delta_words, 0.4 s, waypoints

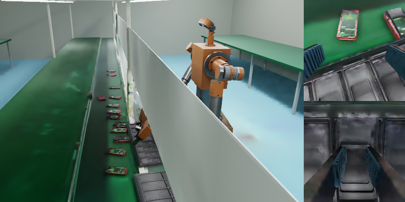R -83 861 1700, -30 95 -6, -20 -1 98, 27. L -101 800 1484, -64 77 8, 13 1 99, 87. Camera 879, 0 34 94, 100 0 0

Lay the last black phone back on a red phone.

R left 1 up 9 open 11 L right 0 tipaway 0 open 1
